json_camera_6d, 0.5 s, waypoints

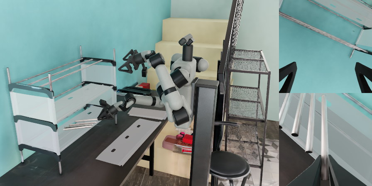R -263 166 1861, -84 53 11, -25 -56 79, 10. L -91 -155 1532, -85 22 48, -22 67 -71, 89. Camera 943, 0 -94 -34
{"right": {"position": [-0.263, 0.166, 1.861], "rotation": [-0.482, -0.632, -0.607, -0.255, -0.562, 0.787], "gripper": 0.010}, "left": {"position": [-0.091, -0.155, 1.532], "rotation": [0.477, 0.708, 0.520, -0.224, 0.671, -0.707], "gripper": 0.089}}

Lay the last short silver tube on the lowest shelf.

{"right": {"position": [-0.281, 0.168, 1.858], "rotation": [-0.500, -0.621, -0.604, -0.257, -0.560, 0.788], "gripper": 0.000}, "left": {"position": [-0.091, -0.155, 1.532], "rotation": [0.477, 0.708, 0.520, -0.224, 0.671, -0.707], "gripper": 0.089}}
